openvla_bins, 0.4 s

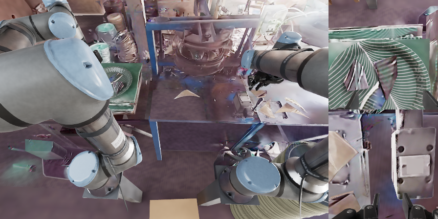R 529 -124 868, 2 56 83, -100 -5 5, 35. L -385 -214 780, 4 59 81, -100 -3 6, 87. Camera 760, -3 -58 -81

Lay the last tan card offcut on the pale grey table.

90 137 115 130 105 99 105 128 128 128 128 128 128 255
